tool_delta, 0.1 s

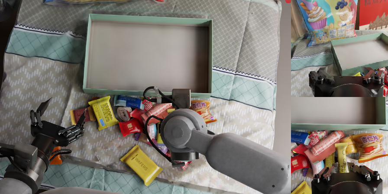R 79 1145 179, 0 99 17, 100 0 2, 24. L -191 1014 215, 27 55 79, 95 0 -32, 88. Camera 1170, 0 97 23, 100 0 0

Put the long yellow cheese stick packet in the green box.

R501500491500500500498
